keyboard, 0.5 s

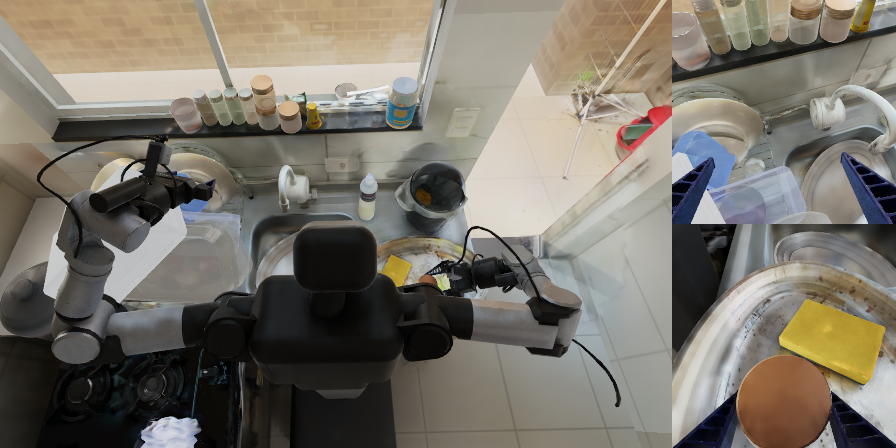R 274 1112 370, -85 53 -1, -2 -1 100, 64. L -373 697 516, 18 57 80, 97 2 -23, 103. Camera 1296, -2 88 48, 100 2 0

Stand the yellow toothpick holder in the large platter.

R> f2 w1 z16
